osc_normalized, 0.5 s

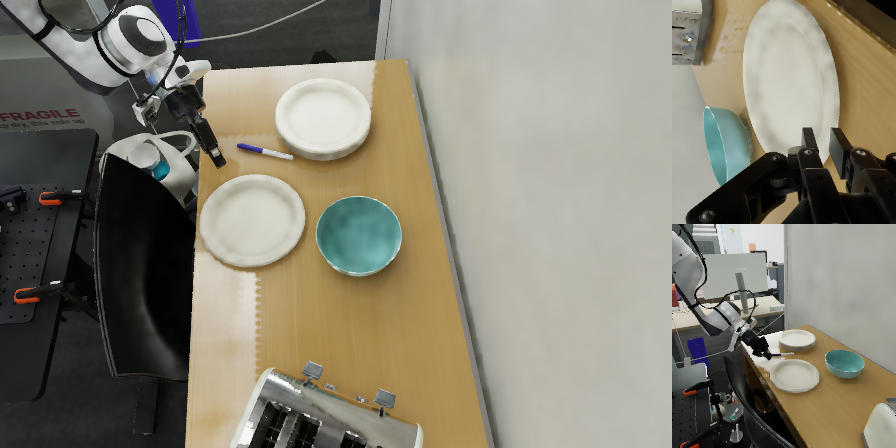R 484 171 58, 44 -74 -52, -26 45 -86, 18. Camera 692 -448 930, 4 46 -89, 100 -7 1

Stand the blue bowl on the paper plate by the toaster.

[0.003, 0.000, 0.008, 0.000, 0.000, 0.000, 0.60]
